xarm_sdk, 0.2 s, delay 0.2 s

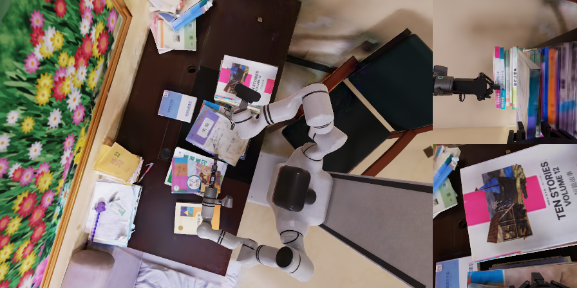R 329 -270 317, 11 -29 -95, -98 15 -16, 0. L 347 -50 254, 11 -99 0, 0 0 -100, 32. Camera 348 -42 1369, 1 -6 -100, -97 -26 0
right.set_servo_cartesian([329.1, -270.1, 317.3, -170.5, -15.7, -101.1])
right.set_gripper_position(0)
left.set_servo_cartesian([347.2, -49.6, 254.3, -89.8, 0.2, -173.8])
left.set_gripper_position(427)

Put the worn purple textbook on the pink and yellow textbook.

right.set_servo_cartesian([329.2, -272.2, 329.0, -170.9, -14.8, -98.5])
left.set_servo_cartesian([348.4, -58.5, 253.6, -90.1, 0.3, -173.7])
